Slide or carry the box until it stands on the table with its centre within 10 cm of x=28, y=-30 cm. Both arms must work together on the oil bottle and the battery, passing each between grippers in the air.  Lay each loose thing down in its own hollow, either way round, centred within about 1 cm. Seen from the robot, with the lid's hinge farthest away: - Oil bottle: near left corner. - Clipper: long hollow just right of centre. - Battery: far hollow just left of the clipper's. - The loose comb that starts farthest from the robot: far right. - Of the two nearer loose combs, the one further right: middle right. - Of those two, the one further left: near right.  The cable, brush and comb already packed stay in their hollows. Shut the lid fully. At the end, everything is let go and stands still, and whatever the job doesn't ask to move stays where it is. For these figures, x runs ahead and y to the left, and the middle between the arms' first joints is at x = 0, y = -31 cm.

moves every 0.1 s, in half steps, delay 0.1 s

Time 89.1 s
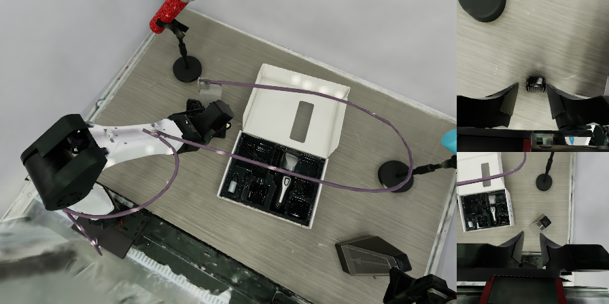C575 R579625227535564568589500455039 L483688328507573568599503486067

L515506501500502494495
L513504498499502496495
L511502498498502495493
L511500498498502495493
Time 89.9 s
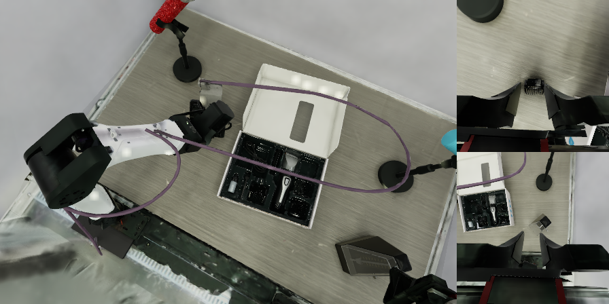C575 R579625227535564568589500455039 L484689328508572569599502486053

L505502498499502497493
L504500499499502497493
L504498499501500498493
L500500500500500500493
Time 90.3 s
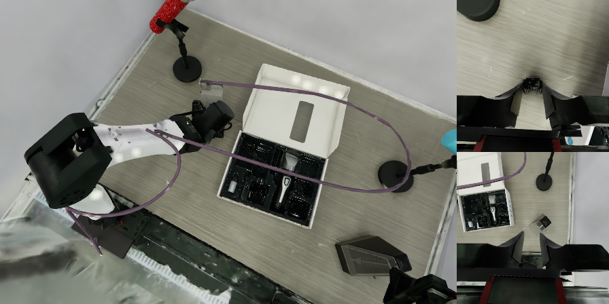C575 R579625227535564568589500455039 L484689328510573568599501485045

L500500500500500500495
L500498500500500500495
L500474500500500500506
L502448501
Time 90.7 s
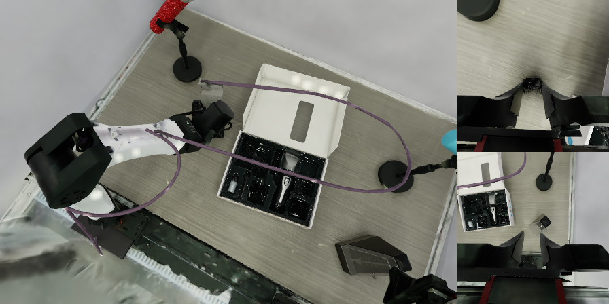C575 R579625227535564568589500455039 L484689328510573568599501485045

L505422498500502500500
L510394497500504500500
L517374495503508497500
L518372491503510497500
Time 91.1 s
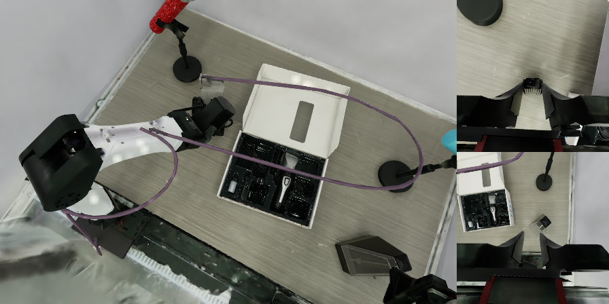C575 R579625227535564568589500455039 L485683328510574567599501485045

L512380485502512501500
L512390479499516504500
L516392472498520506500
L521392469498524506500
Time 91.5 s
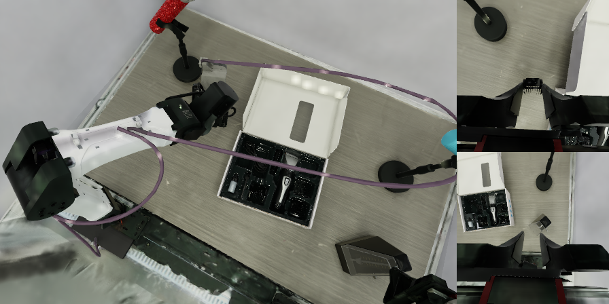C575 R579625227535564568589500455039 L488667329514572568598499481045

L532396463501532504500
L541402457501538504500
L554416449501546504500
L563426446501552503500
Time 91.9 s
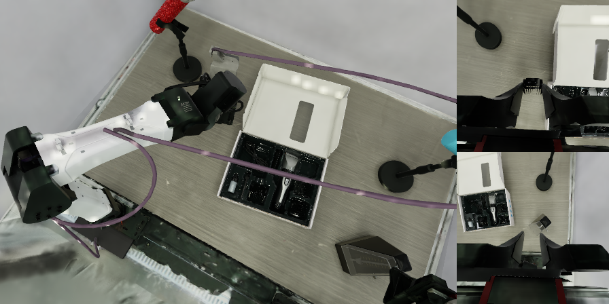C575 R579625227535564568589500455039 L494656326522573565595500469045

L570444444501558503500
L576460442501562504500
L581474444501562504500
L588484444501564504500
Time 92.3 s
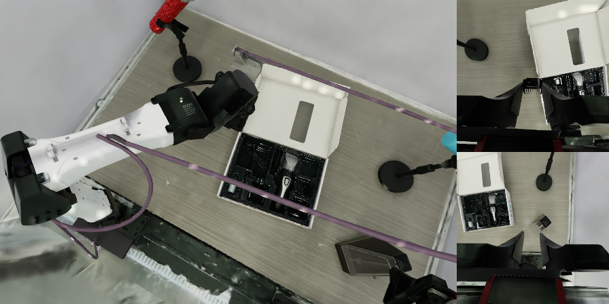C575 R579625227535564568589500455039 L505648319537572558585499447045

L588492444501564504500
L589490444501564503500
L593482446503566499500
L596478445504566495500
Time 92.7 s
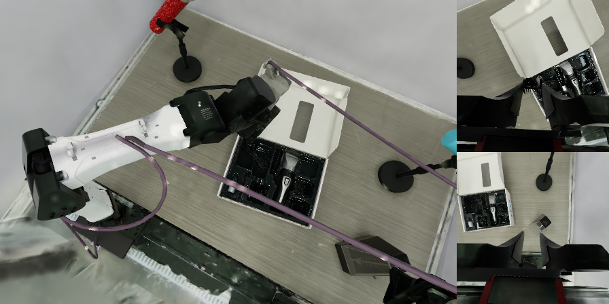C575 R579625227535564568589500455039 L516650313549575545567501426045

L596478443504566495500
L595478440502566494500
L597480441502566494500
L591484439501566496500
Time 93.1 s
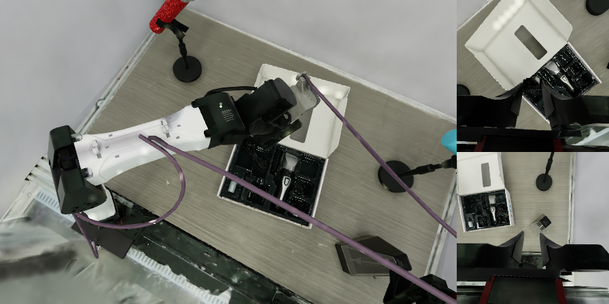C575 R579625227535564568589500455039 L530649307561574530544500410045

L585496434501566498500
L581506431500568500500
L575520431500566500500
L572530434500564500500
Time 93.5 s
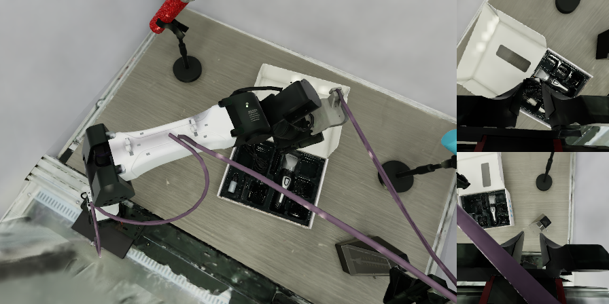C575 R579625227535564568589500455039 L544651301567573512518500402045

L563542435500558500500
L557544440500554500500
L539526450500542500500
L535520455499536497500
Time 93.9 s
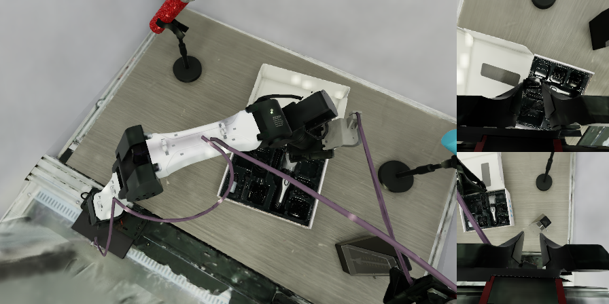C575 R579625227535564568589500455039 L553660295567574496494500400045

L529514459499532496500
L530512462500530494500
L528512463499528496500
L528508463498526495500
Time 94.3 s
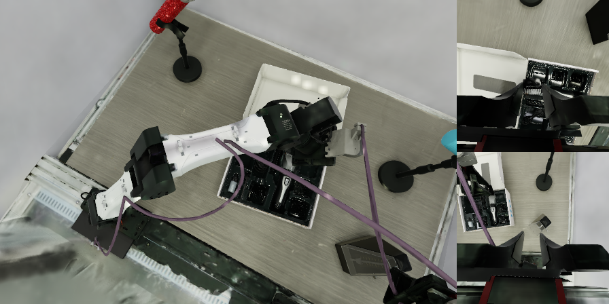C575 R579625227535564568589500455039 L556665293566575489484500401045

L527502465498522495500
L520498467498520495500
L516498467497518497500
L514498467497518497500
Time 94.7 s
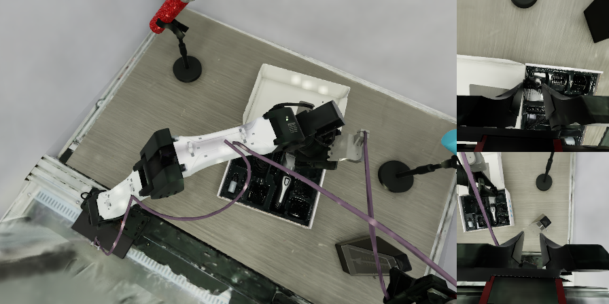C575 R579625227535564568589500455039 L559669292565574485477500403045

L516498467497518497500
L516500467499518497500
L513496469499516497500
L508492471499514497500
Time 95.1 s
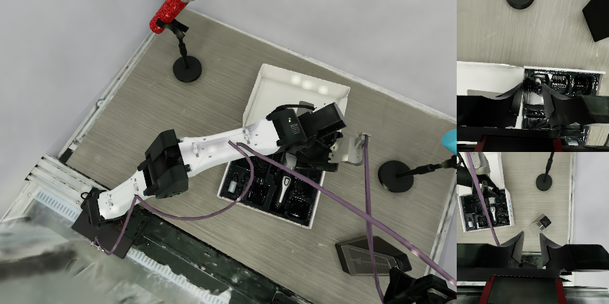C575 R579625227535564568589500455039 L561671291565574483474500403045

L504486472496512499500
L505484474497510497500
L505484474497510497500
L504486476497510497500
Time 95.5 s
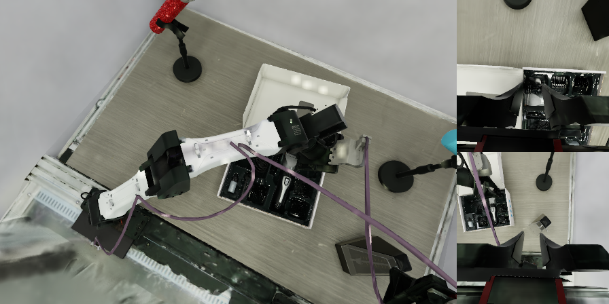C575 R579625227535564568589500455039 L561672290565574482472500404045

L504486478497508497500
L503488484498506499500
L501492492
L501494498
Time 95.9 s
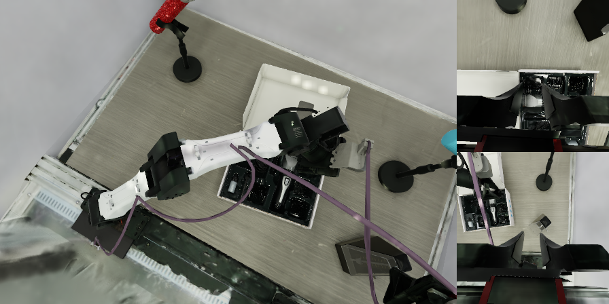C575 R579625227535564568589500455039 L562670287565573478469499405045

L497504501
L495510502
L497508503
L499506504
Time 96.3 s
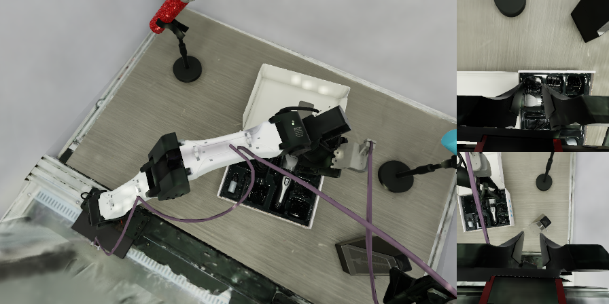C575 R579625227535564568589500455039 L562669287565573478468499405045

L499506504
L499506504
L499504502
hold
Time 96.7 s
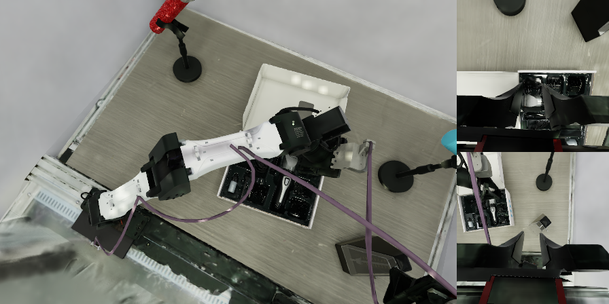C575 R579625227535564568589500455039 L562670287564573477468499405045

hold
L488516509
L478532514
L481528512
L494488511503500491500
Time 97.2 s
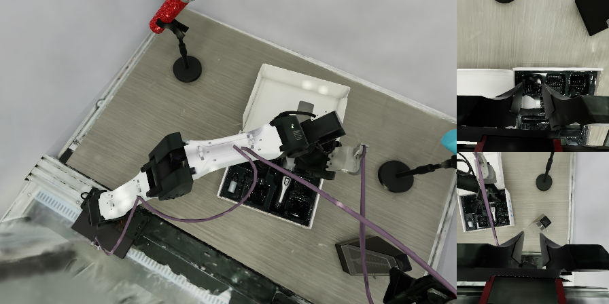C575 R579625227535564568589500455039 L560676286561575476468496405045

L498480512505498491500
L498488512505498493500
L498492512505498493500
L500494513504498495500
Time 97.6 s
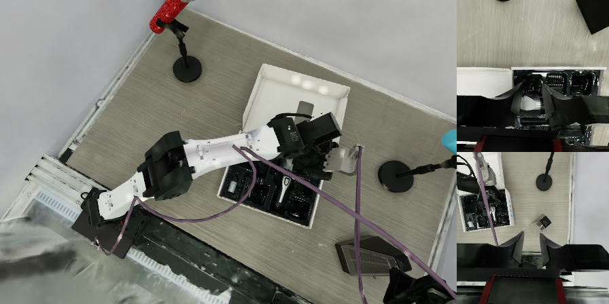C575 R579625227535564568589500455039 L560677286562574476467497406045

L498494512504498495500
L498494512
L498494512504498495514
L500494513503498497511
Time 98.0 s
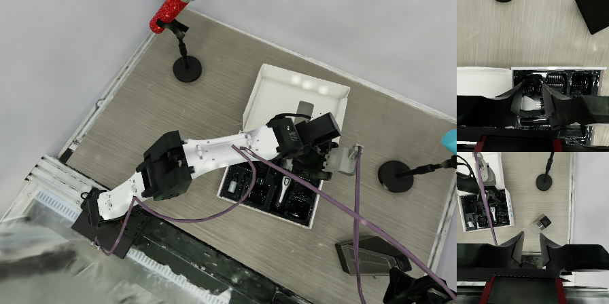C575 R579625227535564568589500455039 L560677286563574476467497406046

L500492513503498497508
L502486513504498495500
L502486513504498495500
L502486513504498495500
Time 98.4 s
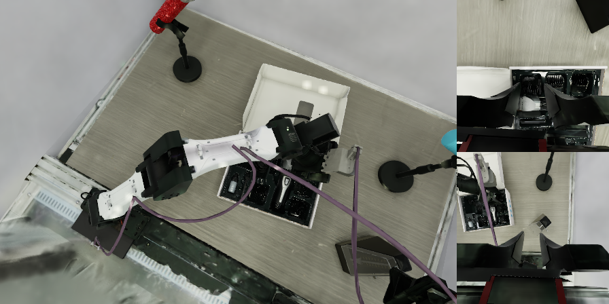C575 R579625227535564568589500455039 L559678286563574475467497406056

L502462513
L502436513
L493412521503490499495
L486388527503482499495
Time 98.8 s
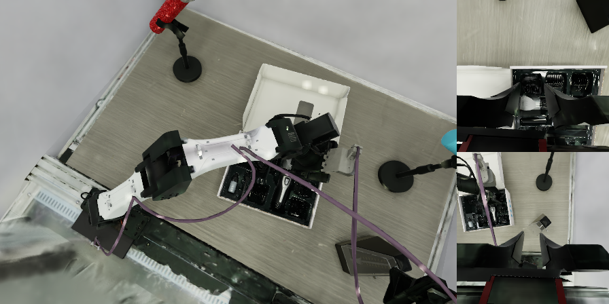C575 R579625227535564568589500455039 L559676287563574477467498405055

L470390530499470502493
L457394527494464506494
L450394529492454506495
L447398536492448506500
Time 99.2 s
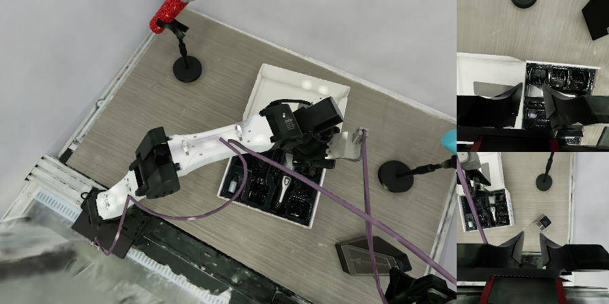C575 R579625227535564568589500455039 L557665293565574486479501402047

L441416541492444506500
L439434542489440507500
L436456543489438507500
L434476545488438509500
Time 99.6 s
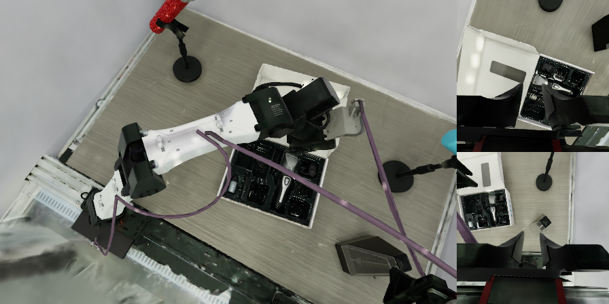C575 R579625227535564568589500455039 L550653301566575503503501400046

L434490545488436509500
L439490546489436507500
L441488547490436505500
L443484548492436504500
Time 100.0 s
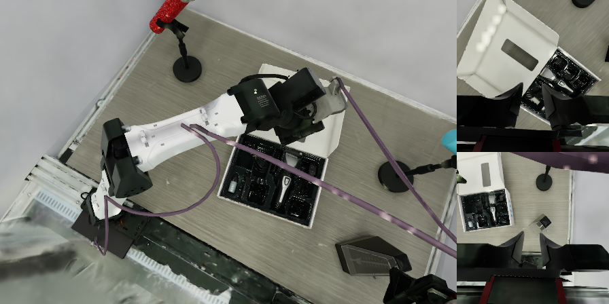C575 R579625227535564568589500455039 L541653308560578517528499404046

L439484546492436504500
L438486544492436504500
L436490543492436506500
L434492545492436506500
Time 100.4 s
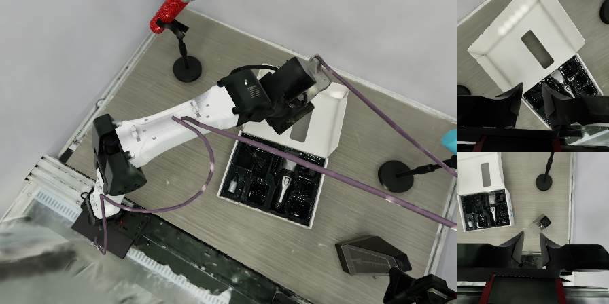C575 R579625227535564568589500455039 L533652318551580533556499417046

L432502544492436506500
L434506545492434506500
L439516540494440504500
L444524531494446504500
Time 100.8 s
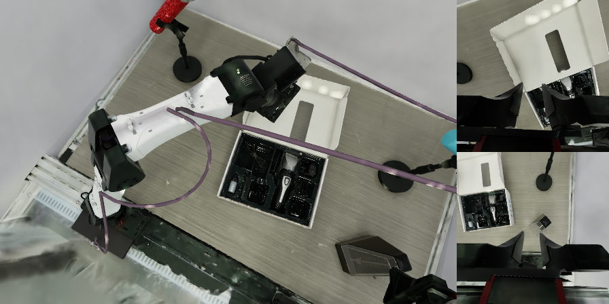C575 R579625227535564568589500455039 L526653326539581543575499434046

L453528524494454504500
L466522513494464504500
L475516512497470503500
L476518507497474503500
